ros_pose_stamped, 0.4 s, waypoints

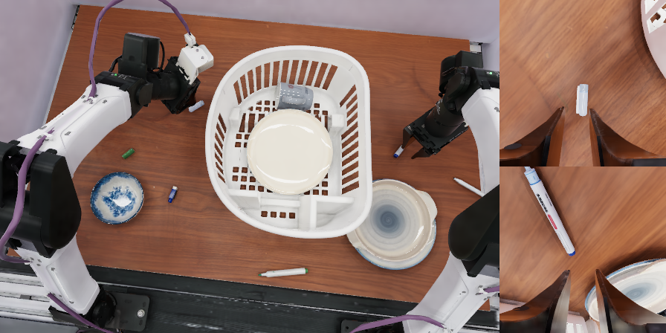R 423 -349 61, -1 -18 -98, -77 -62 13, 28. L 501 189 60, 48 -48 -74, -73 -68 -4, 27. Camera 144 3 778, 26 3 -96, 11 -99 0
right_pose: {position: {x: 0.4233, y: -0.3494, z: 0.0606}, orientation: {x: 0.899, y: -0.428, z: 0.033, w: 0.087}}
right_gripper: {position: 0.0281}
left_pose: {position: {x: 0.5007, y: 0.1894, z: 0.0595}, orientation: {x: 0.852, y: -0.377, z: 0.339, w: 0.129}}
left_gripper: {position: 0.0273}

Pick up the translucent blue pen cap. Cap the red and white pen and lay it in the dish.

right_pose: {position: {x: 0.4606, y: -0.3632, z: 0.0679}, orientation: {x: 0.934, y: -0.342, z: 0.093, w: 0.037}}
left_pose: {position: {x: 0.5002, y: 0.1898, z: 0.0592}, orientation: {x: 0.851, y: -0.378, z: 0.341, w: 0.129}}
left_gripper: {position: 0.0276}
